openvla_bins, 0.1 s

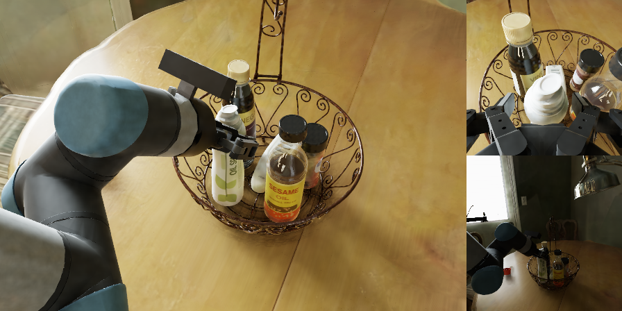R -10 -34 694, 41 1 91, 82 44 -37, 73. Camera 675, 0 -65 -76

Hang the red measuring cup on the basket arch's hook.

124 128 121 125 127 129 219
